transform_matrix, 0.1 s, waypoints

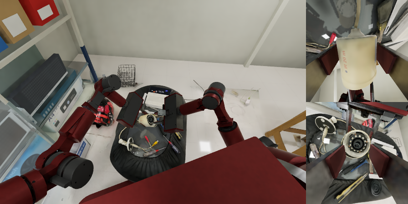R 466 -195 145, 47 47 -75, 88 -36 32, 42. L 514 -144 86, -23 -56 -80, 77 -60 20, 62. Base. Head -20 49. Camera 90 -22 730, 62 -24 -75, -34 -94 2
right matrix: 0.124 0.875 0.468 0.466 0.805 -0.365 0.468 -0.195 0.580 0.318 -0.750 0.145; gripper: 0.042
left matrix: 0.594 0.772 -0.226 0.514 0.569 -0.601 -0.561 -0.144 -0.569 0.205 -0.796 0.086; gripper: 0.062
base: 0.000 0.000 0.000
head: -0.345 0.858

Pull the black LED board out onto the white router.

right matrix: 0.126 0.876 0.466 0.475 0.802 -0.367 0.472 -0.187 0.584 0.314 -0.749 0.133
left matrix: 0.598 0.767 -0.233 0.511 0.568 -0.610 -0.553 -0.145 -0.566 0.198 -0.800 0.084; gripper: 0.021
base: 0.000 0.000 -0.001
head: -0.344 0.855
